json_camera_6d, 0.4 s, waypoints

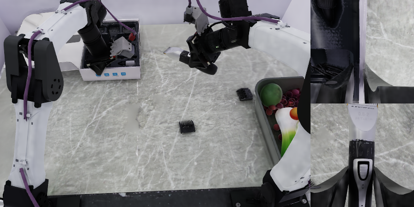R 122 -138 766, -62 5 78, 53 -71 47, 35. L -191 -116 854, 25 55 80, 5 82 -58, 11. Camera 701, 0 -55 -83
{"right": {"position": [0.122, -0.138, 0.766], "rotation": [-0.578, -0.706, -0.410, 0.531, -0.707, 0.468], "gripper": 0.035}, "left": {"position": [-0.191, -0.116, 0.854], "rotation": [0.967, -0.184, -0.173, 0.052, 0.816, -0.575], "gripper": 0.011}}

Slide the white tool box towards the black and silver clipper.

{"right": {"position": [0.118, -0.140, 0.760], "rotation": [-0.570, -0.698, -0.433, 0.508, -0.714, 0.482], "gripper": 0.000}, "left": {"position": [-0.189, -0.119, 0.855], "rotation": [0.969, -0.182, -0.169, 0.058, 0.827, -0.559], "gripper": 0.000}}
